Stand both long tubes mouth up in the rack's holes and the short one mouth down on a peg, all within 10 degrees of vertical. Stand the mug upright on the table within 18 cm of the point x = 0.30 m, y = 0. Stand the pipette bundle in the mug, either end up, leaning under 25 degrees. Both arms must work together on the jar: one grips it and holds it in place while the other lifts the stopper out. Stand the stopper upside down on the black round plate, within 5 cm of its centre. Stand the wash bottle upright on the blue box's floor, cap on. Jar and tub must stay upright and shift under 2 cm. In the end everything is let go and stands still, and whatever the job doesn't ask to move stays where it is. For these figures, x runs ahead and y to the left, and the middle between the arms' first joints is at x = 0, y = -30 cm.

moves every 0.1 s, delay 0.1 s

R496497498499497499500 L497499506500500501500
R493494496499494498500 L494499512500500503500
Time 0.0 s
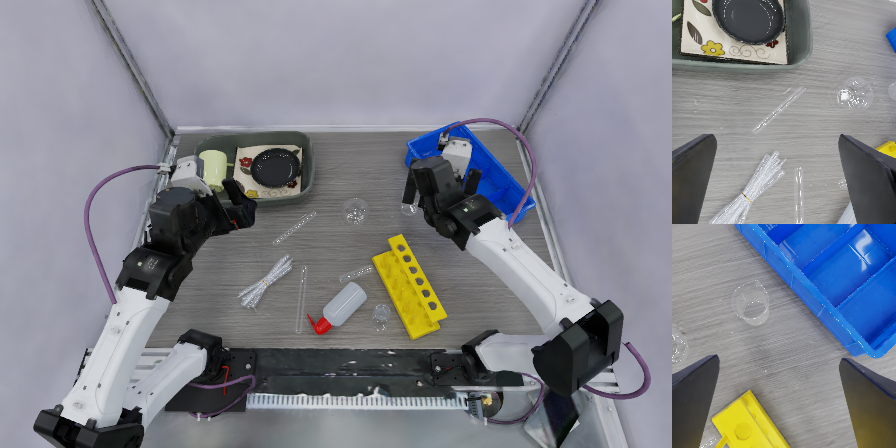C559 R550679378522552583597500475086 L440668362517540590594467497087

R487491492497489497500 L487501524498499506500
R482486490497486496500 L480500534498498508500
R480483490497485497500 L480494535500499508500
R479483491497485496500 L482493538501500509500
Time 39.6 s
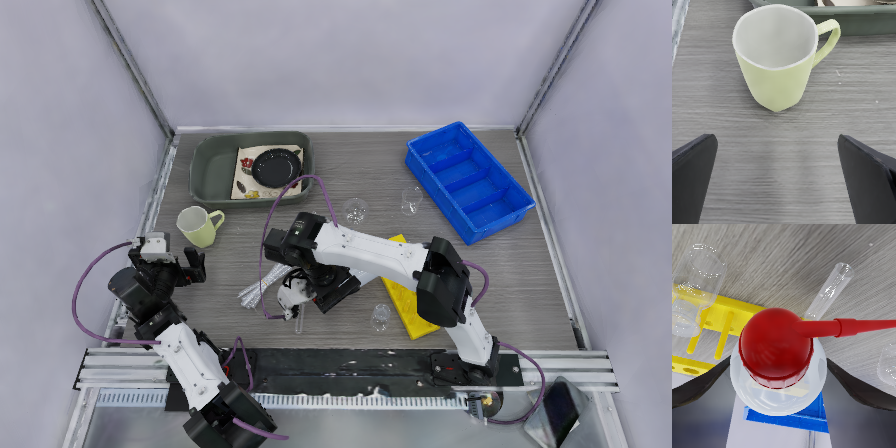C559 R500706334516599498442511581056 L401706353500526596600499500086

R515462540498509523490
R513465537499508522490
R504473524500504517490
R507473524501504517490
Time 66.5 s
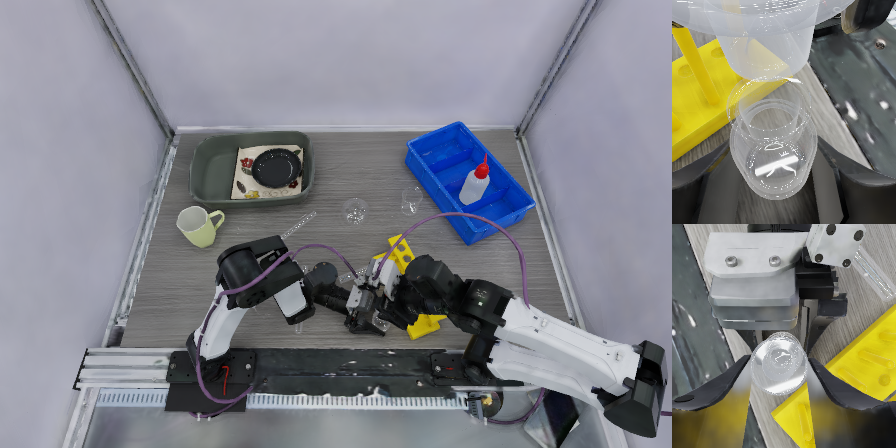C559 R517706318430567525534501594038 L525732315593513466465501406045

L500504500
L499504499
R504498500 L498501498
R508496499500499500490 L497498497499500503490
R518492500 L498496498
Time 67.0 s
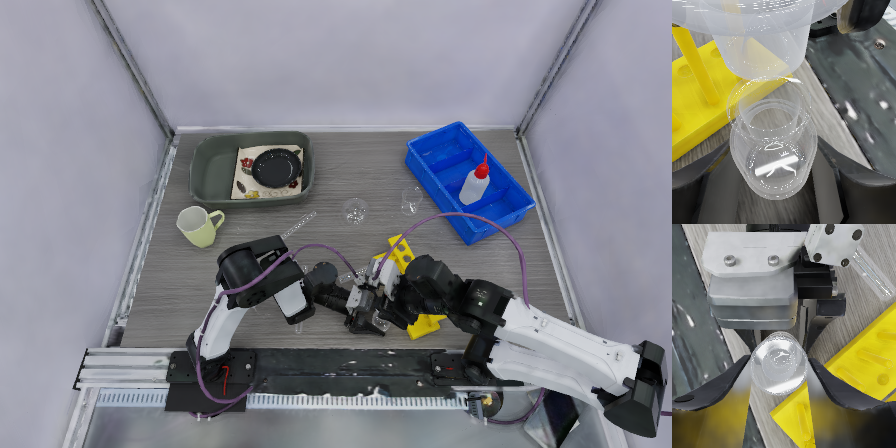C559 R517706319431567526535500594038 L525732315593513465465501406045

R527489500499498500490 L500494499499500501490
R527485502496499503490 L500494499500500500536
R521482501494498505490 L501494499501500499536
R506480507487499508490 L501494499501500499534
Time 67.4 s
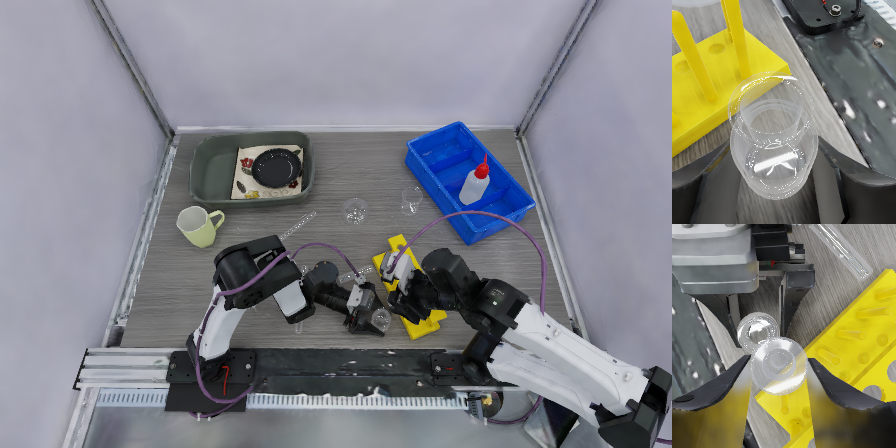C559 R525705322432566530539499592038 L524732315592515464464498407061

R494477513483500510490 L503492503502498498500
R485477519478502512490 L503492504502498498500
R482477521477503514490 L503492504502498498500
R480475522477505516490 L503492504502498498500
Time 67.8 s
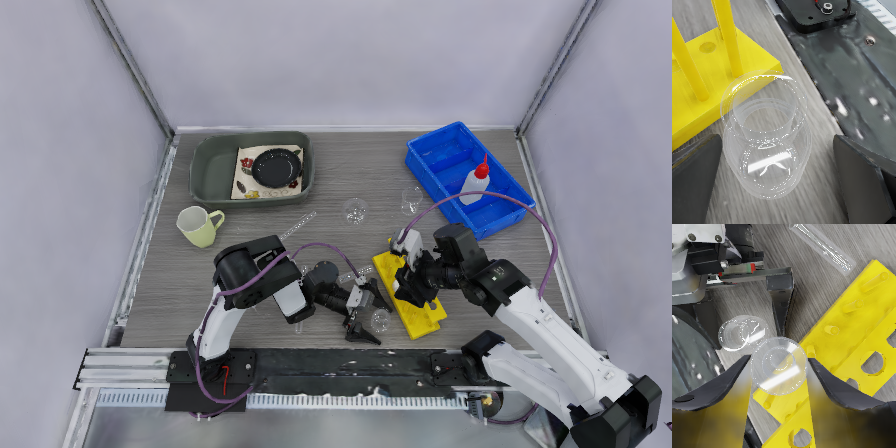C559 R527702330430567525546515588038 L524733314592515463463497407079

R479471523477507518490 L503492504502498498500
R477468525477508519490 L497488506503499497500
R477466528477509519490 L491484508504499496500
R477467529477509519490 L482477513505500495500
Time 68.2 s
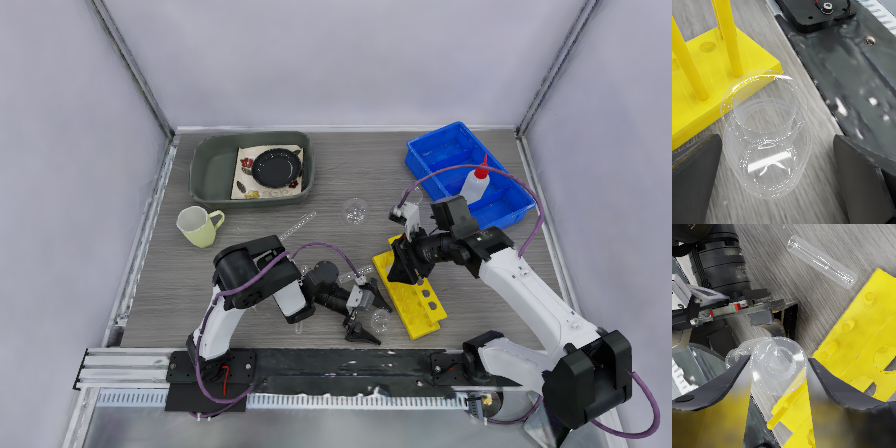C559 R523700339426565516552539576038 L524733314592516463463496407079

R478468529476510519490 L475471516507501493500
R479468529476510519490 L472465518507501490474
R479467529475510519490 L472459517507501487474
R480467528476510518490 L479452521508498484482
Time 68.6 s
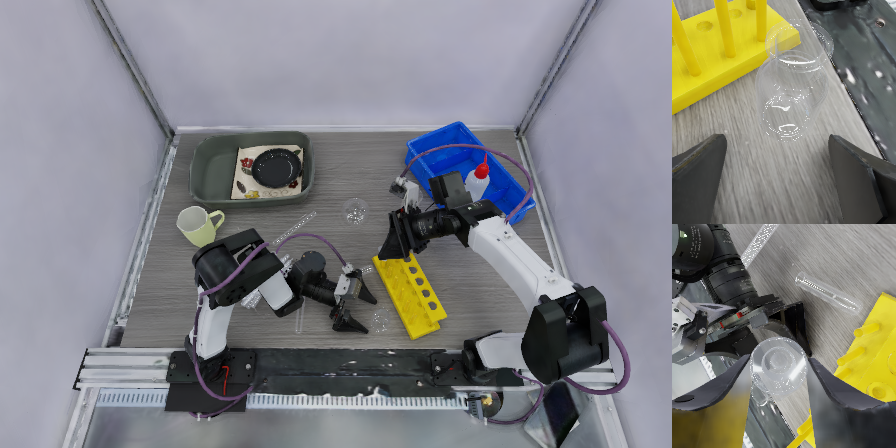C559 R519697349420559512554561558038 L514732321593519469471492405063

R481467526478509517490 L486447526508494482500
R484470520482507515490 L494446524509494482500
R486470520482507515490 L496442526508492481500
R486470521481507515490 L496438529508490480500
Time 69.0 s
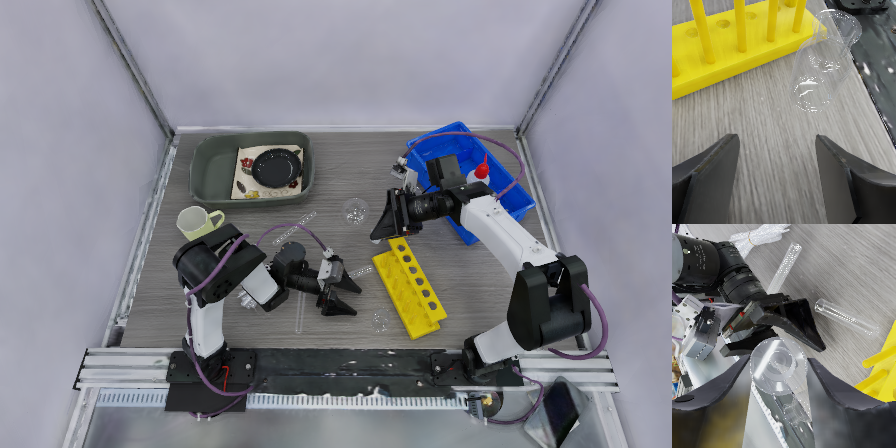C559 R515693358416553510552576539038 L507727329597515479481488403054

R487471521483506514490 L497439528508490480500
R486470525481507515490 L497440531507488481500
R486469527479508516490 L497442532505488481500
R486468530478509517490 L495440536504485482500
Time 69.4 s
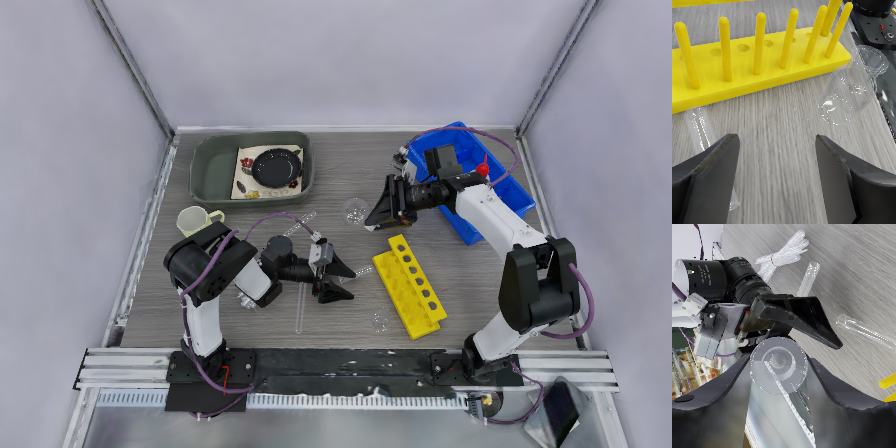C559 R512691365412547510548585522038 L505721338599509492494482402054

R486468530478509516490 L493437540504483481500
R488469523481507515490 L495439535507485483500
R489469521483506514490 L496433535510486482500
R490469521484505514490 L496428535512486481500
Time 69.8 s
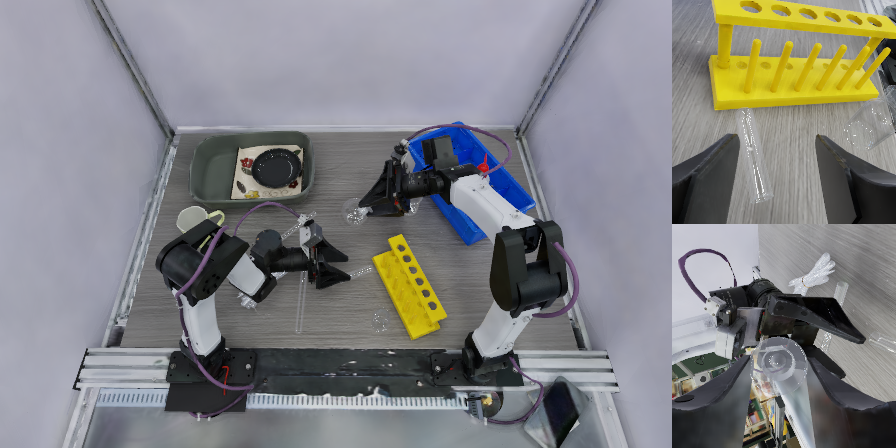C559 R508688374409540512541591500038 L501716348599504510511472405054

R493473516488503511490 L499433527514491483500
R493474517488503511490 L498430529515490482500
R496476511491502509490 L501437520516493485500
R495475515489503510490 L498432525515491484500
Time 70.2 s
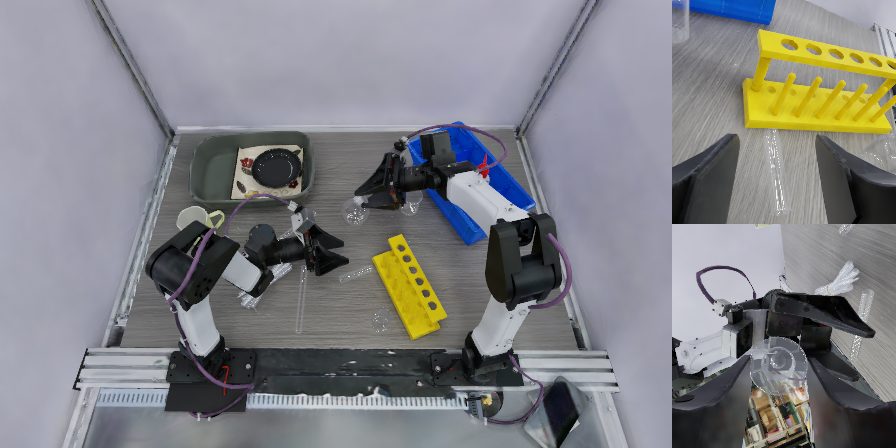C559 R506686379408536513534593487038 L499709356597500523521467408054

R494475518487504511490 L496425529515488483500
R495477516490502510490 L497431524515491484500
R495477517489503511490 L495430526514489484500
R497478512492501509490 L497440516514493487500
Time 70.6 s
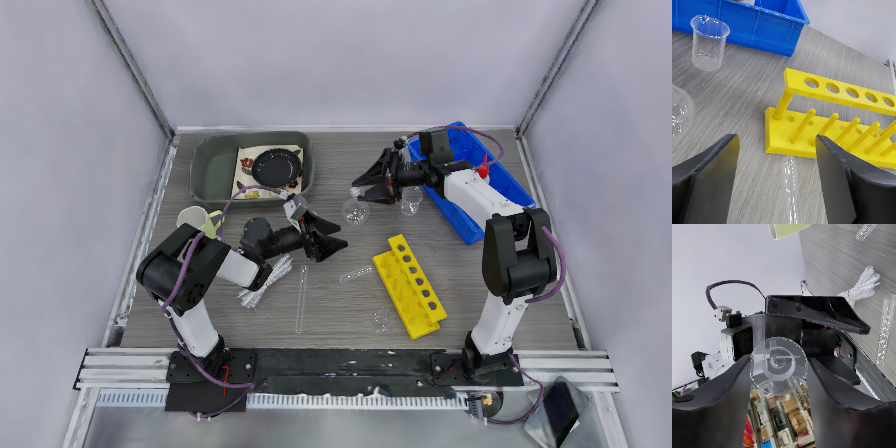C559 R504684383407532515528593475038 L498702363594494533530465411054

R495475517489503510490 L494437524511489486500
R493475522485505511490 L491432530510486485500
R493476523486505511490 L491432530510486485500
R493477523485505511490 L489431532509484485500
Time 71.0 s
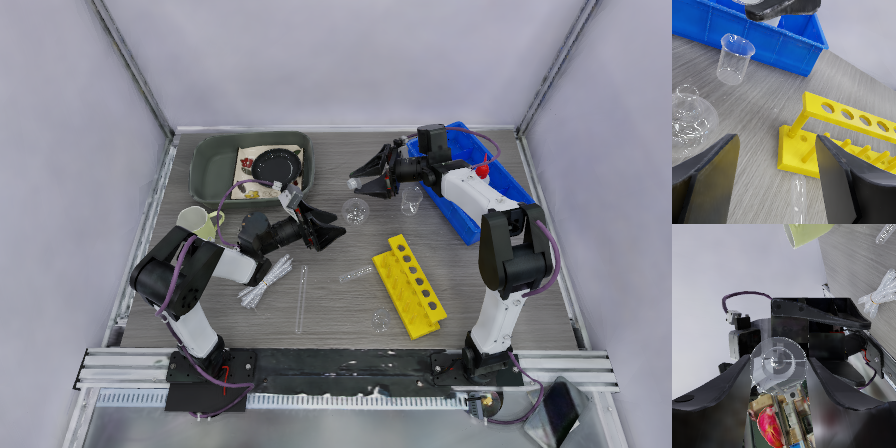C559 R503683388406529517521591464038 L496697370589493545538460417054

R493477522485504511490 L489434530508485485500
R493476521487504511490 L490435529508485486500
R494478515491502509490 L493439521511489487500
R495479510493501507490 L494440517512491488500
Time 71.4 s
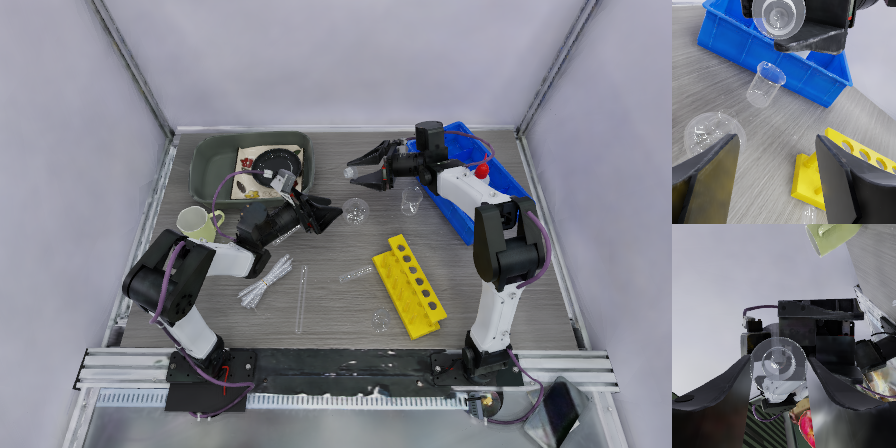C559 R501682394405524520511586450038 L493692379581493559549453427054

R496481507496500505490 L496440514513492488500
R497482506497499505490 L497437514514493488500
R497484505498499504490 L497435512515494488500
R497486505498499504490 L498435509516495488500
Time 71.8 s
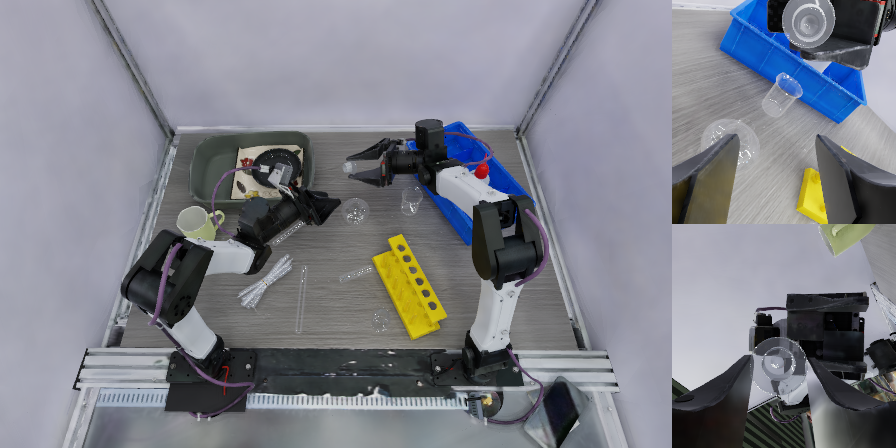C559 R501680397405522521507584445038 L491692384575495566555448434054

R497486504499499503490 L498435507516496489500
R498486504499499503490 L499436506517496489500
R498486504500499503490 L501438506517497490500
R498486503500498503490 L502441506518498490500
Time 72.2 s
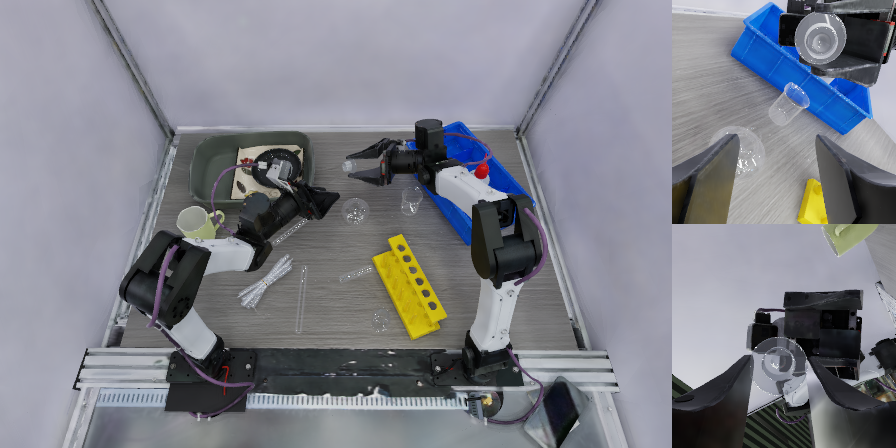C559 R501680397405522521506582444038 L490690387571496571558446439054

R498487503501498503490 L503442503518499491500
R498487502501498502490 L503442501518500491500
R499489500 L504444499518501491500
R499492498 L504443499519502491500
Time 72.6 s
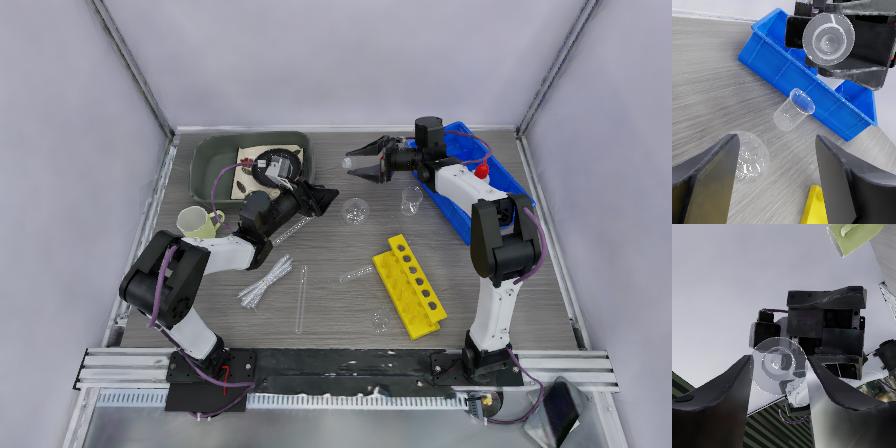C559 R500678399405521522505583444038 L490690389569497573560445441054

R500497497 L505441498519502491500
R500499497 L505441498519502490500
L504444497519502491500
L503452496517502492500
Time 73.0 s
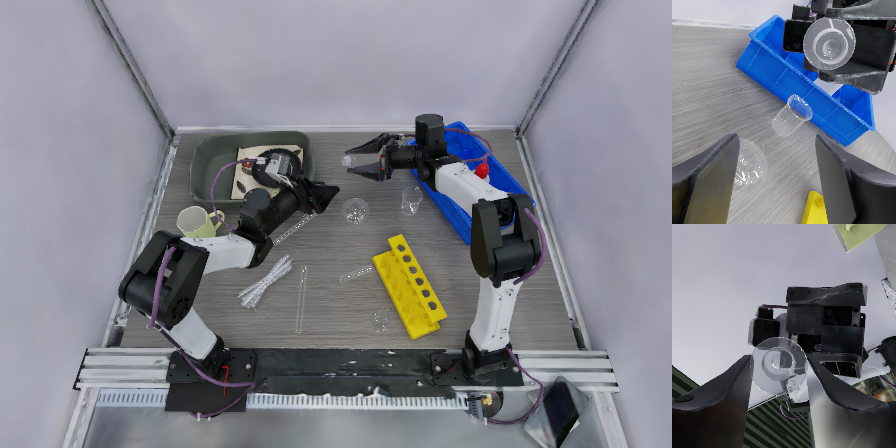C559 R500677398404519520505583445038 L490686390569494572559446440054

L502463495514502493500
L502474496510501495500
L501483497507501497500
L501489498505501498500
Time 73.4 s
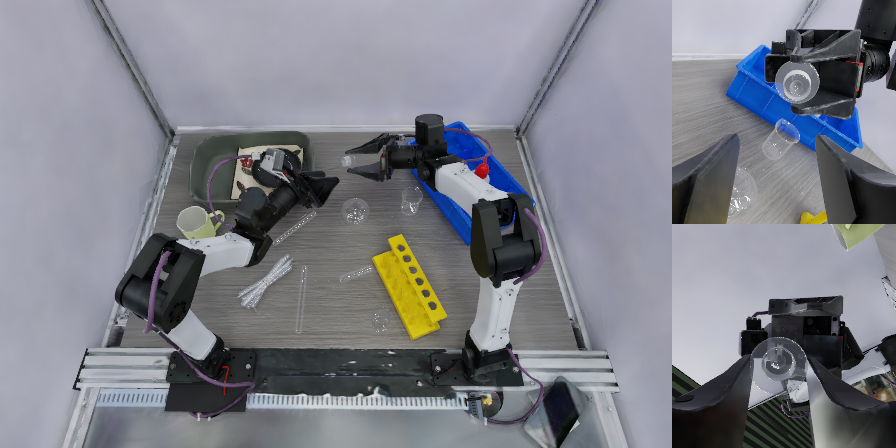C559 R500677398404519520505583444038 L490678390568483571556449435054

L501492498504501498500
L501496499
hold
L501503500
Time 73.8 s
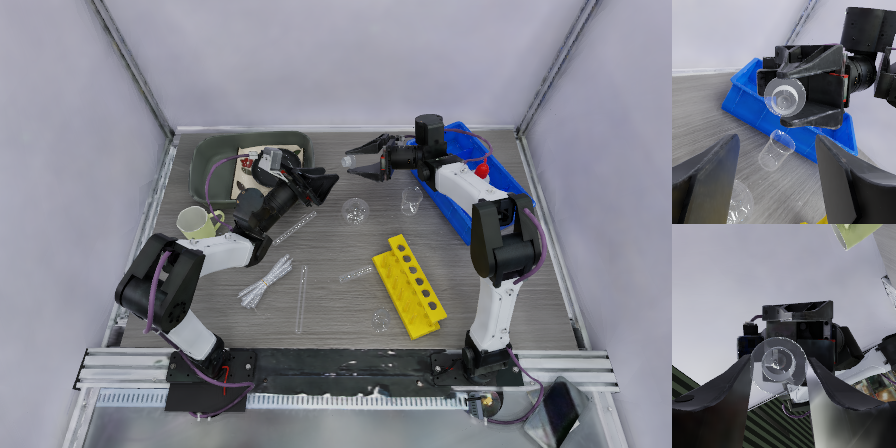C559 R500677398404520520505583444038 L490674389568478570555451432054

L501506500
L501506501
L501506501
L500506501
L500506501
L500506501
L500506501
L504505504
L507505506498499501500
L517503512
L522501515
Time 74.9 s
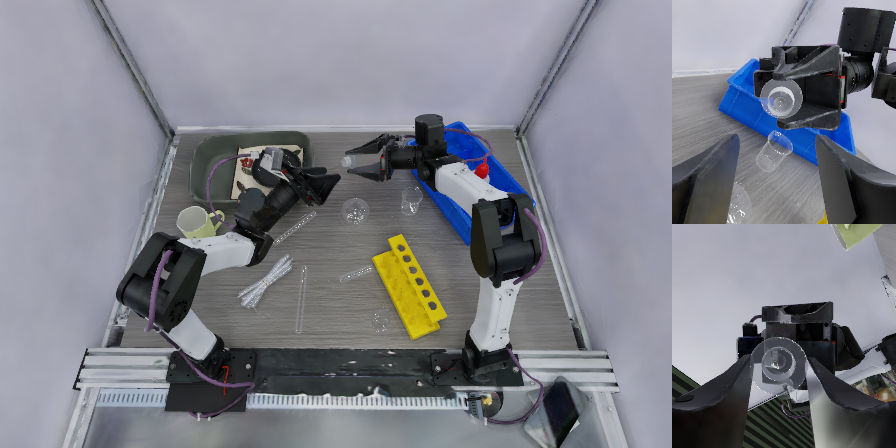C559 R500677398404520520505583444038 L492674389569478569554451431054

L518502515499497501500
L514504515498496501500
L510505514498496502500
L510503515499496502500
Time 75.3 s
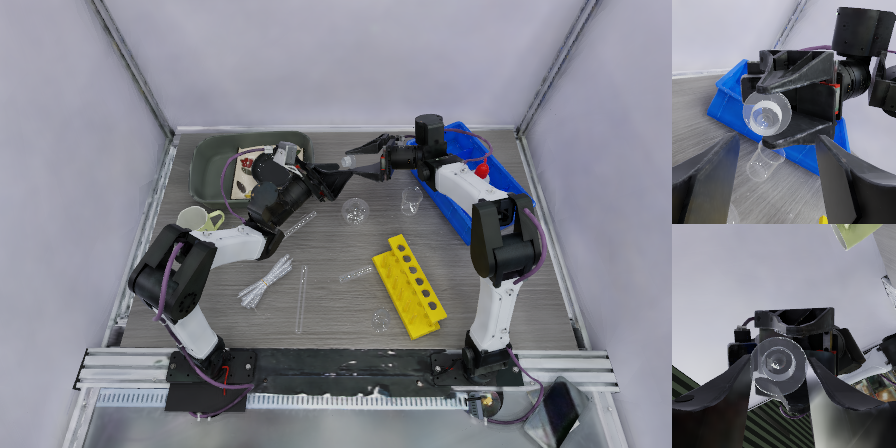C559 R500677398404520520505583444038 L499674392570478568552451430054

L507503513499497502500
L505505511499497502500
L504505511500497502500
L505505511500497502500
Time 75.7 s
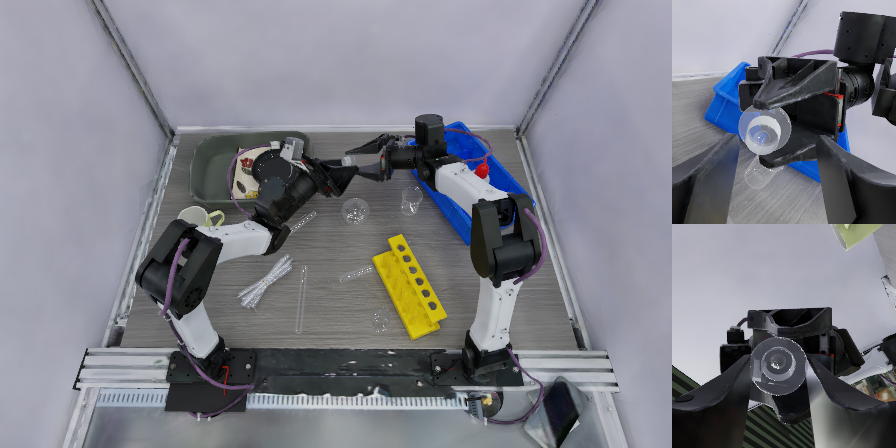C559 R500677398404520520505583444038 L502673394570478568552450431054

L506504511500497502500
L505504510500497502500
L504503510500497502500
L502503508500497502500
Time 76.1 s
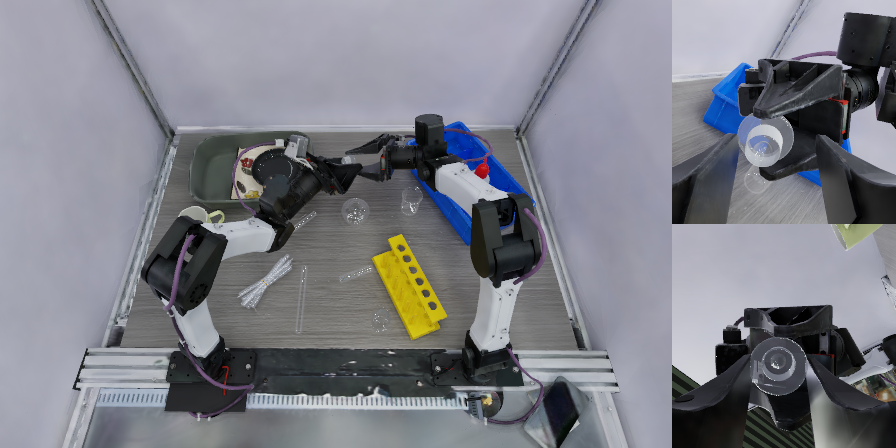C559 R500677398404520520505583444038 L504674396570478568552450431054

L501503506500497502500
L499504505500497502500
L499504505500497502500
L499504505500497502460
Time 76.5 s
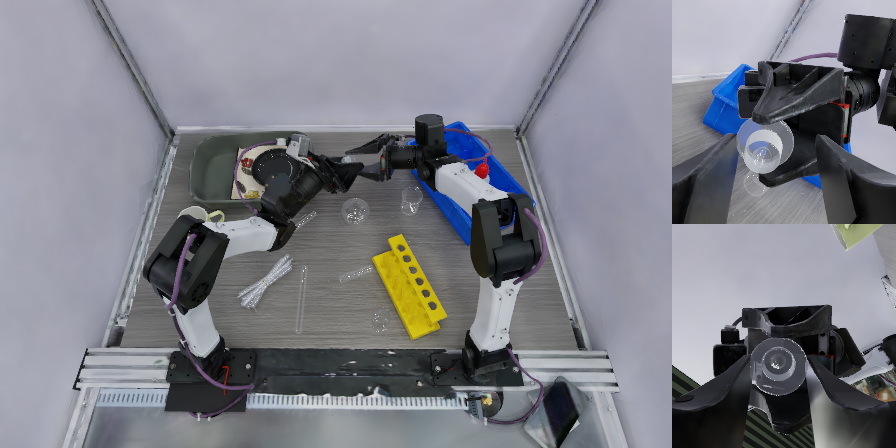C559 R500677398404520520505583444038 L505674396569478569552450431054

L499504505500497502460
L500502503501499502460
L502500500501501502463
L502500500501501502463
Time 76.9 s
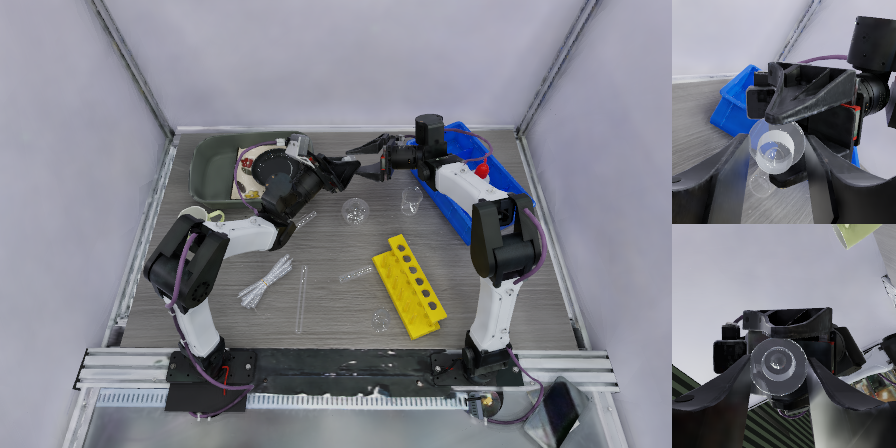C559 R500677398404520519505583444038 L504674398567479571555449433038

L502501500501500501463
hold
hold
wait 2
R500501500500500500517
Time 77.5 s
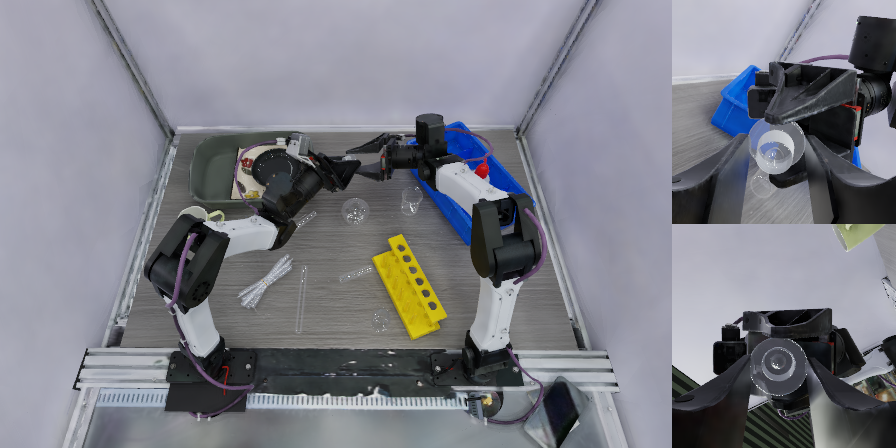C559 R500677398404520520505583444038 L504674398567479571555450433038

R500501500499500501517
R500501499499500501517
L498498500
R500502499 L495495501
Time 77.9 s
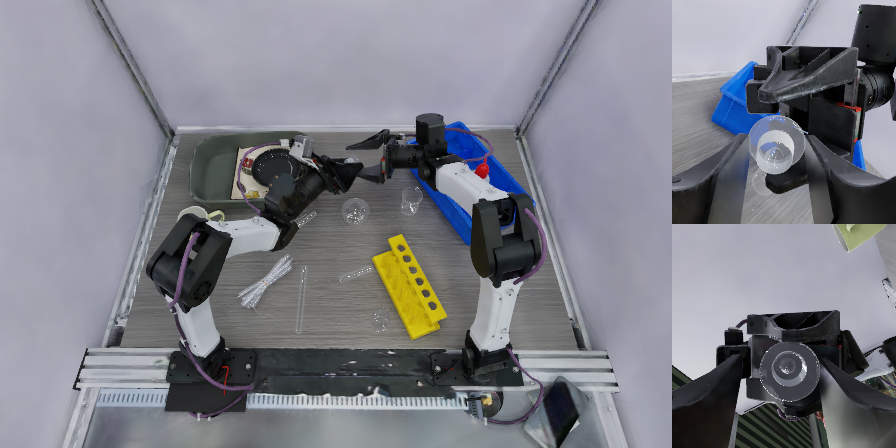C559 R500676399404519521505583444054 L505676398568480570556452432038

R500502499 L495496501
R500502499 L497496500
R505503499 L494492498500501499490
R511504499500498500500 L492488497
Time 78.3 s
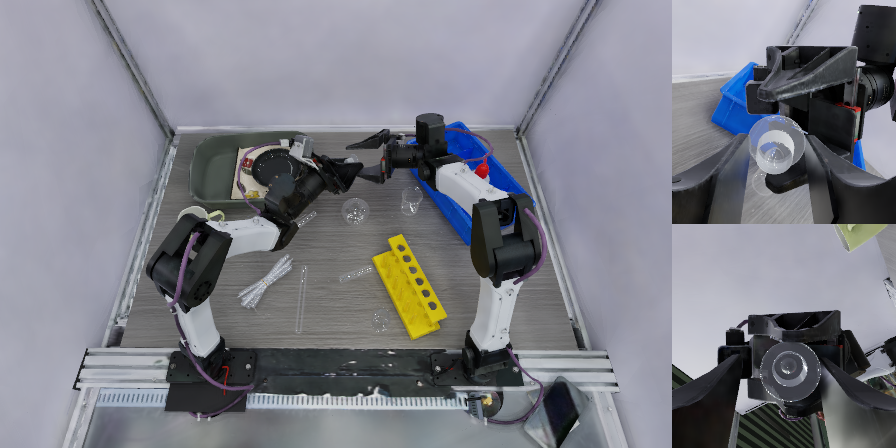C559 R500676399404519521504583444054 L505676398568480570556452432038

R524504501 L483486499499501503490
R535504502 L474485503498501507490
R537505504498499499500 L465492510495500513490
R532503503 L462501516493500518490
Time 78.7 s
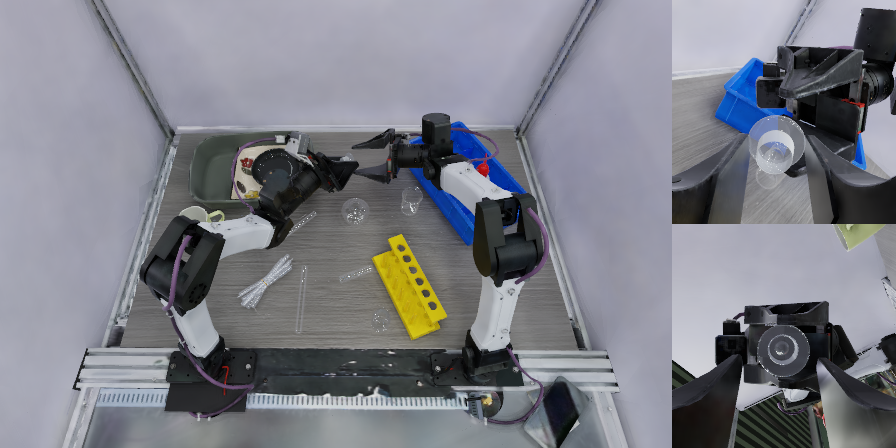C559 R506677400404519521504583445054 L501674398569484570557452433038

R517501499 L473506513493500516490
R508498496500497500500 L475516513491501518490
R503497496500497501500 L474522512489502520490
R502497497 L477516510491502517490
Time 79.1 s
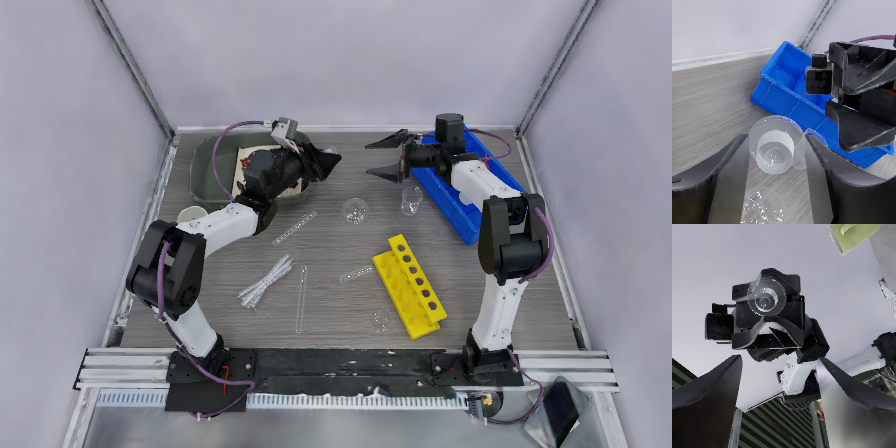C559 R512678401404520522504582444054 L492676404570499571564457437038

R502497497 L471516514491500518490
R502497497 L470522514489501520490
R502498498 L475521511490501518490
R502498499 L471526515489501519490
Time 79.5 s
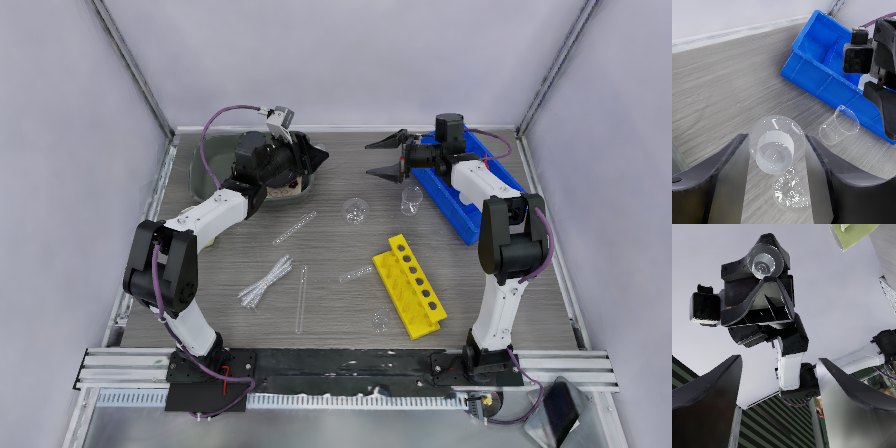C559 R511678400404519521504583444054 L484678410568514571571463440038

R502498500 L469536515486501521490
R502499501 L474535512487501518490
R502499501 L470535512486500520490
L468535511485500521490
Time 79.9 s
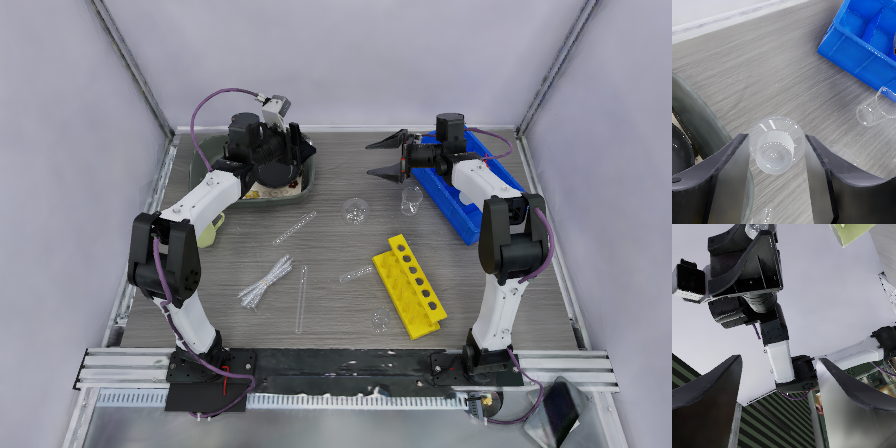C559 R512677400404519520505582444054 L476684416564531570577470443038

L473527510488501518490
L468532512487500519490
L464538510484499521490
L468534509486499518490
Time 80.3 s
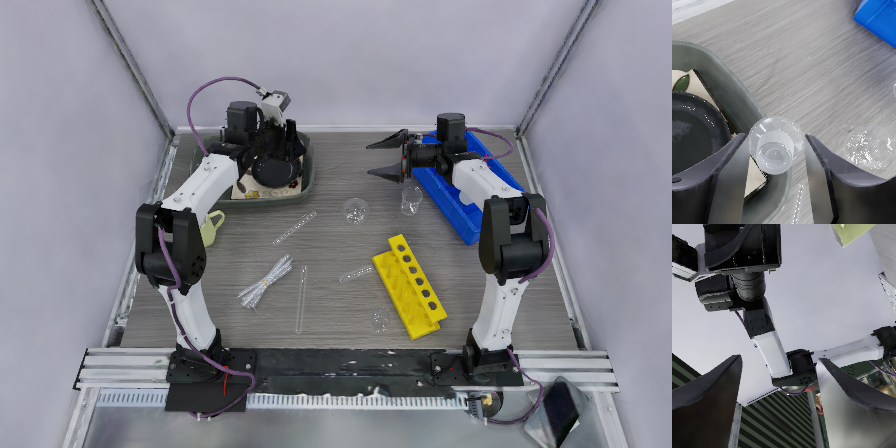C559 R512677400404519520505582444054 L469689421558547566580478445038

L465537508485499519490
L463541505483499520490
L467534506485500519490
L465537506484500520490
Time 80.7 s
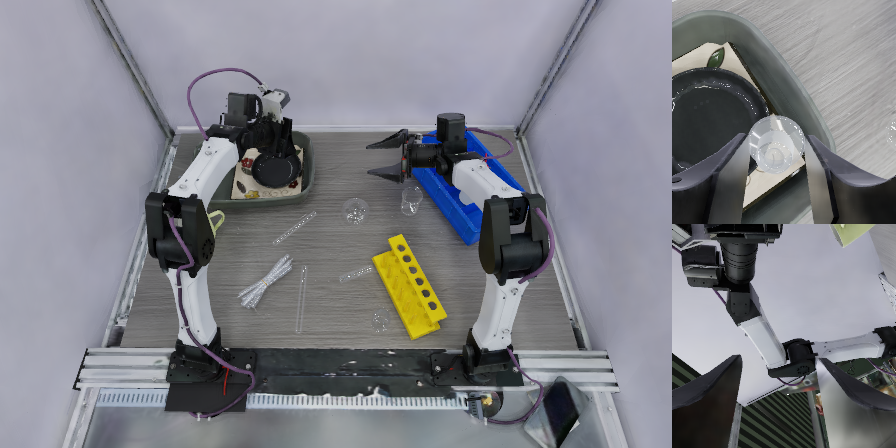C559 R512677400404519520505582444054 L461696427549562561584486448038

L462541503481500521490
L467535501484500518490
L467537501484499517490
L467539498484499516490
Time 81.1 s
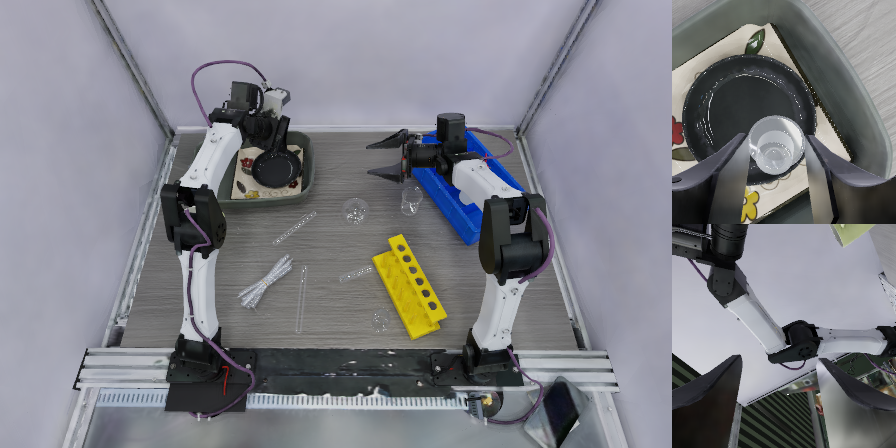C559 R512677400404519520505582444054 L454704433538575555586494449038

L474536502488499513490
L478540501491500510490
L484544493491500507490
L489540494493500505490
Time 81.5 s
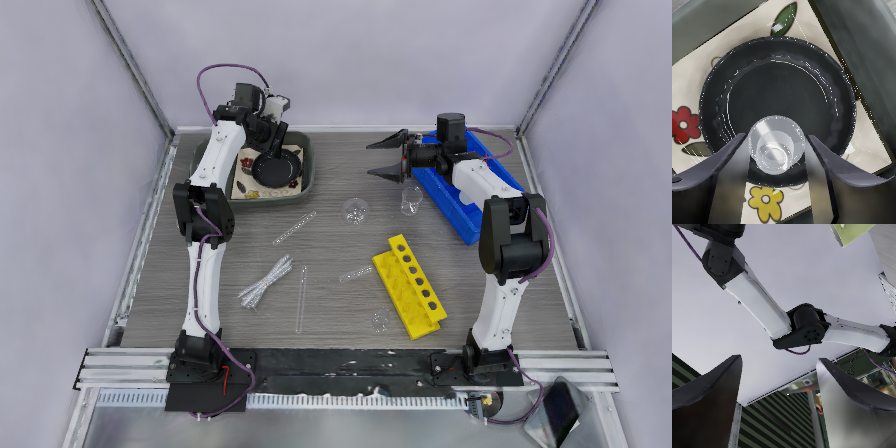C559 R512677400404519520505582444054 L448713437530582549586499449038

L492533495495500504490
L494530498497499503490
L495529500498500502490
L496528500497500502490
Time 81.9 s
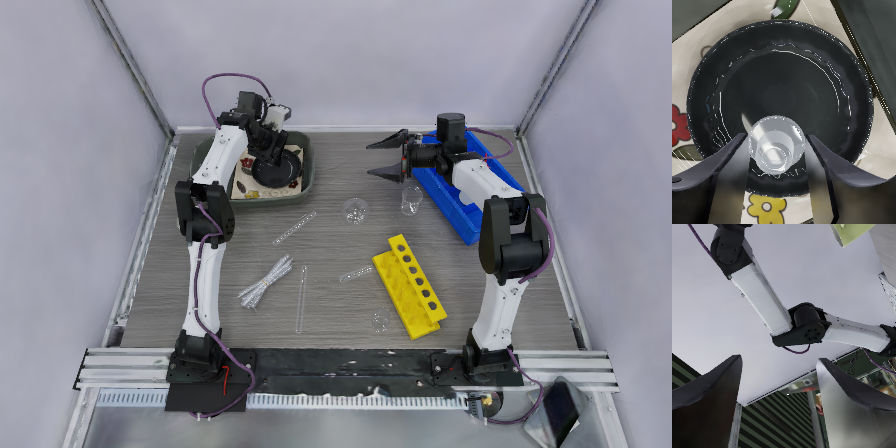C559 R512677400404519520505582444054 L447721436528584546586499449038

L496524500
L496523499
L496523498498500502490
L496523496497500502490
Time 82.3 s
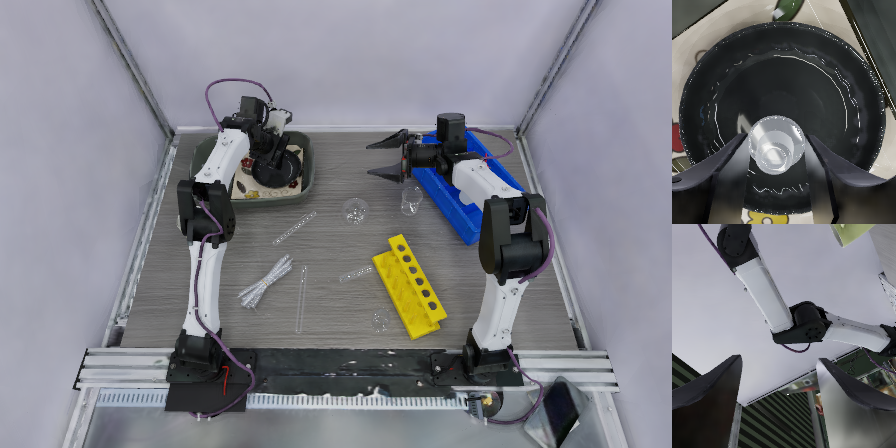C559 R512677400404519520505582444054 L447725437528584546586500449038

L496522495497500502490
L496519496497500502490
L496519495497500502490
L496518494497500502490
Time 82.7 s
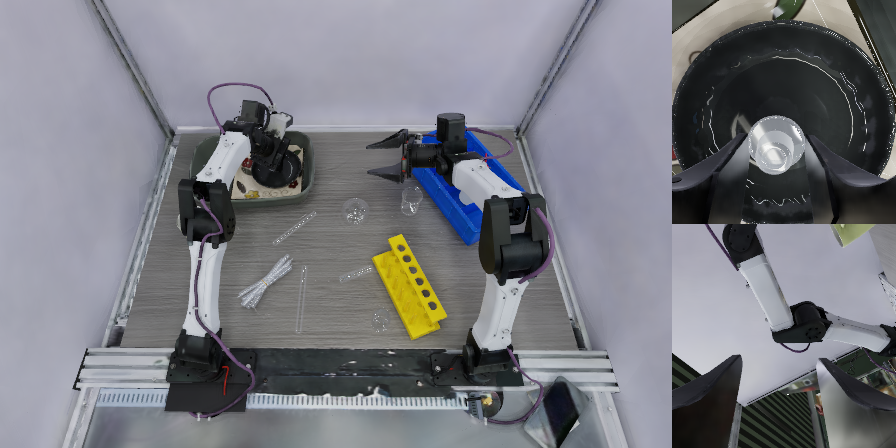C559 R512677400404519520505582444054 L447728437528584547586500449038

L496518493496500502490
L496515493496500502490
L496511495497500502490
L496511495497500502490
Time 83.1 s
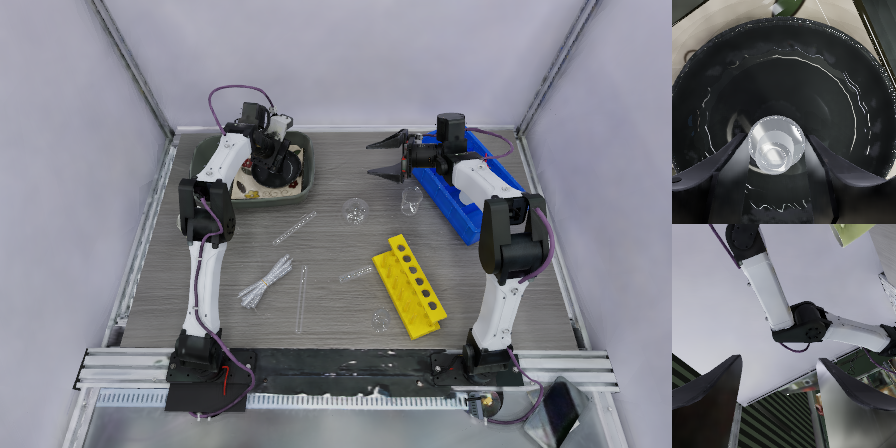C559 R512677400404519520505582444054 L447729436527584546586500449038

L496511495497500502490
L496511495497500501490
L497511495497500501490
L498509496
L498505498
